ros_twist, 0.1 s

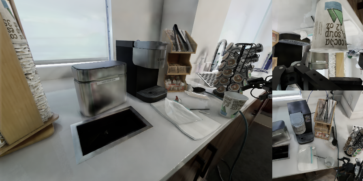R 338 -198 129, 55 69 -46, -79 62 -1, 88. Camera 270 487 329, 74 -53 -42, -57 -82 4

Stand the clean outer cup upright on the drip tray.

twist: {linear: {x: 0.018, y: 0.020, z: -0.113}, angular: {x: 0.00, y: 0.00, z: 0.00}}
gripper: {position: 0.088}
